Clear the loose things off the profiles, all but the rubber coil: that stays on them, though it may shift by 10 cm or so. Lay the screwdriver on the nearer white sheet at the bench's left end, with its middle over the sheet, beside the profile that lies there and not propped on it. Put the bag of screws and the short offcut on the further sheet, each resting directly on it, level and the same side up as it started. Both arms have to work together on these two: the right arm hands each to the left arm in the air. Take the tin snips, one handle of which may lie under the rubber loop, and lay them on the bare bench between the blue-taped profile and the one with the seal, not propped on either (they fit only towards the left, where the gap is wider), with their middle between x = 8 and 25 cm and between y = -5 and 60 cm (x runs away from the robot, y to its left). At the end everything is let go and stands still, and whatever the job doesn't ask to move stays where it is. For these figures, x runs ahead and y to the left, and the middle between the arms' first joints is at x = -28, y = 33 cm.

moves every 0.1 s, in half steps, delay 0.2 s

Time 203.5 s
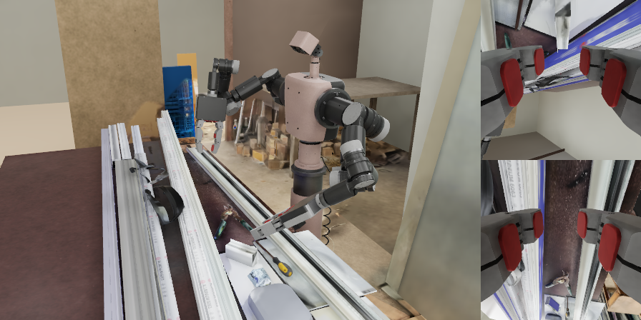C520 R457668749491597478593516532055e476612812 L512676571438562548438498422057e596634575

hold
hold
hold
hold
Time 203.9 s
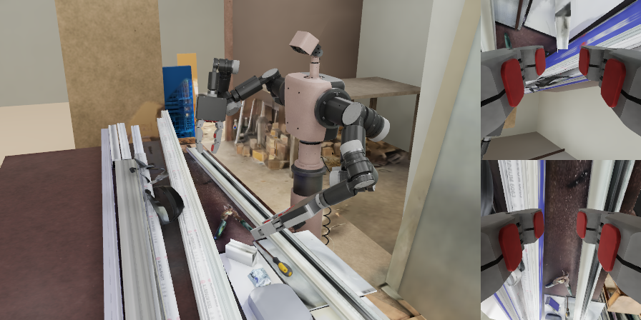C520 R457668749491597478593516532056e476612812 L512676571438562548438498422056e596634575

hold
hold
hold
hold
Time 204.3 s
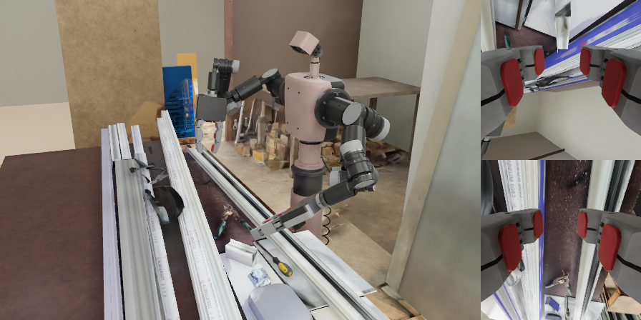C520 R457668749491597478593516532057e476612812 L512676571438562548438498422054e596634575

hold
hold
hold
hold
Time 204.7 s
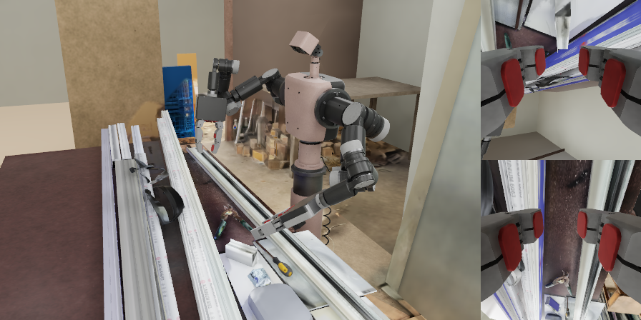C520 R457668749491597478593516532055e476612812 L512676571438562548438498422058e596634575

hold
hold
hold
hold
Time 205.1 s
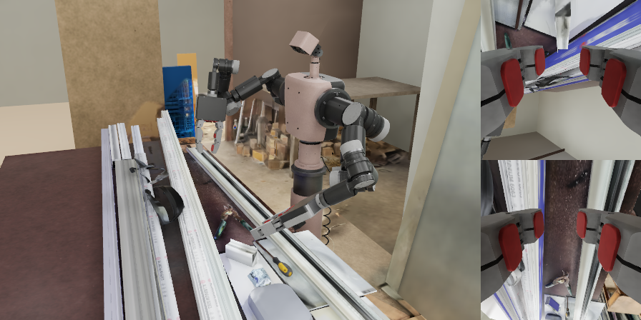C520 R457668749491597478593516532057e476612812 L512676571438562548438498422054e596634575

hold
hold
hold
hold
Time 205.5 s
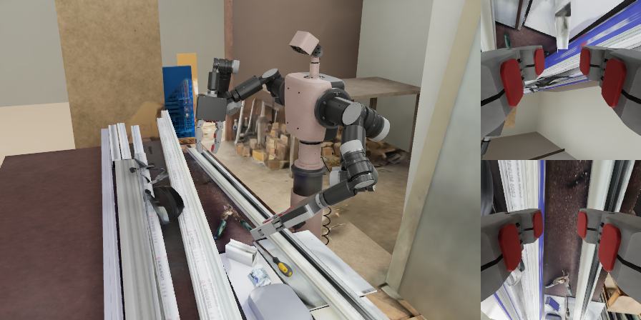C520 R457668749491597478593516532057e476612812 L512676571438562548438498422057e596634575

hold
hold
hold
hold
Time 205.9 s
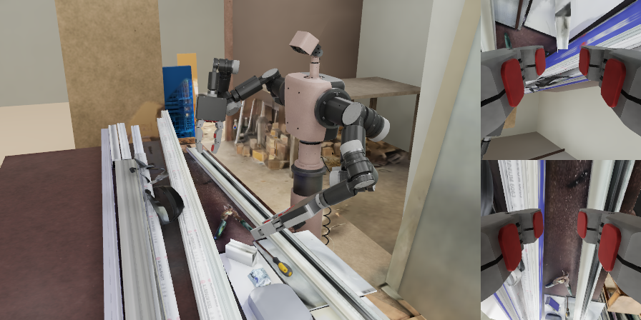C520 R457668749491597478593516532055e476612812 L512676571438562548438498422057e596634575

hold
hold
hold
hold
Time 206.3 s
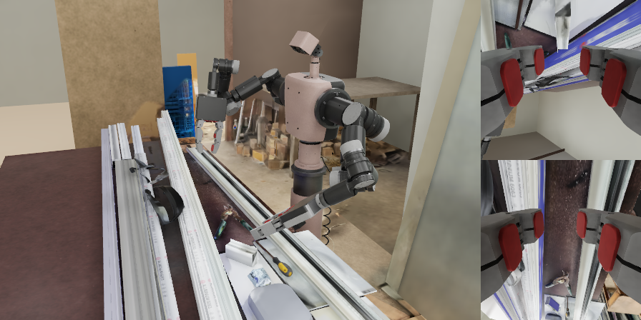C520 R457668749491597478593516532057e476612812 L512676571438562548438498422055e596634575

hold
hold
hold
hold
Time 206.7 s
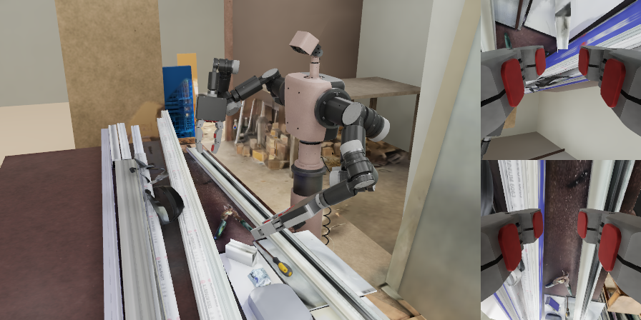C520 R457668749491597478593516532057e476612812 L512676571438562548438498422058e596634575

hold
hold
hold
hold
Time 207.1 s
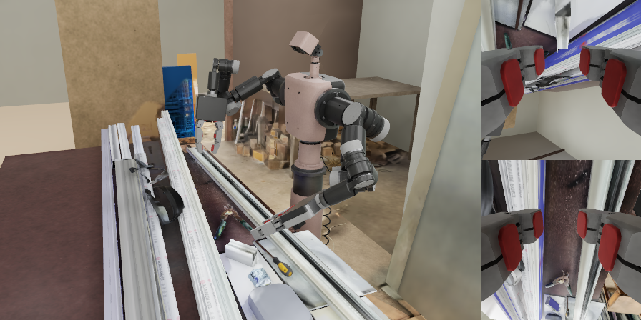C520 R457668749491597478593516532055e476612812 L512676571438562548438498422054e596634575

hold
hold
hold
hold
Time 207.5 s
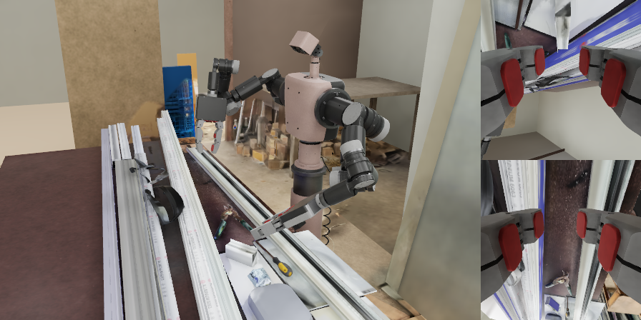C520 R457668749491597478593516532057e476612812 L512676571438562548438498422057e596634575

hold
hold
hold
hold
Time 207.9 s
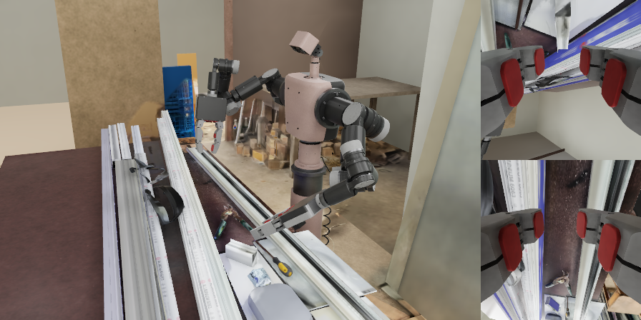C520 R457668749491597478593516532055e476612812 L512676571438562548438498422057e596634575

done
